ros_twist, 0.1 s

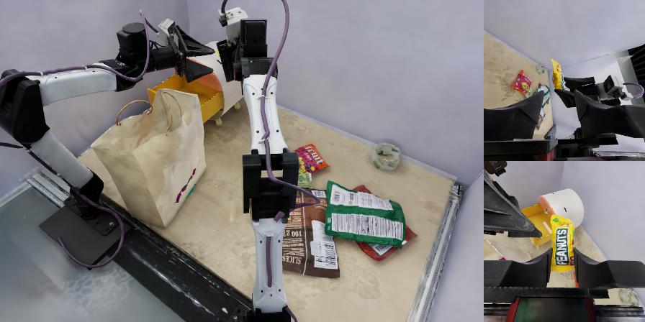R 450 106 353, 55 77 -32, 83 -54 14, 43. L 422 177 362, 86 -50 -2, -13 -25 96, 64. Camera -184 -364 819, 56 39 -73, 58 -82 0

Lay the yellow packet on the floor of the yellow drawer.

right_twist: {linear: {x: 0.000, y: 0.000, z: 0.000}, angular: {x: 0.00, y: 0.00, z: 0.00}}
right_gripper: {position: 0.032}
left_twist: {linear: {x: 0.008, y: -0.006, z: 0.003}, angular: {x: 0.03, y: 0.07, z: 0.02}}
left_gripper: {position: 0.064}
